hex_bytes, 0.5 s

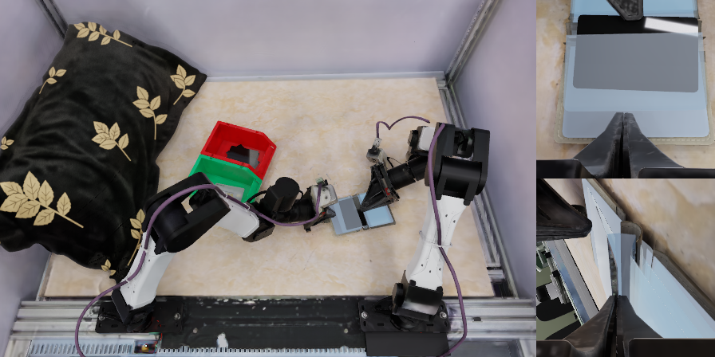R 216 929 440, -86 47 -18, 46 88 9, 1. L 130 931 420, 92 33 22, 22 2 -97, 0. Camera 953, -4 87 49, 100 4 0

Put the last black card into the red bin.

7F88157F07EA7F1809FFF8087FD7FE800800800FF8
